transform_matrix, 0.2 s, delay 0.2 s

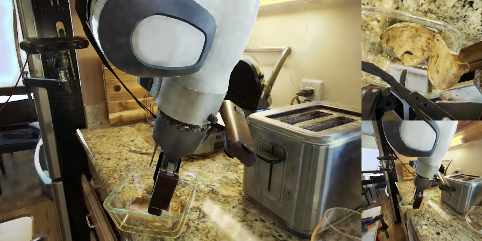R 359 -5 100, -15 34 -93, -54 -82 -21, 88. Camera 217 -352 345, 46 84 -30, 87 -49 -2
matrix: 0.829 -0.538 -0.154 0.359 -0.466 -0.816 0.341 -0.005 -0.309 -0.211 -0.927 0.100; gripper: 0.088

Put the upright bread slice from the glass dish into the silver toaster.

matrix: 0.832 -0.534 -0.154 0.361 -0.463 -0.819 0.338 -0.005 -0.307 -0.209 -0.929 0.100
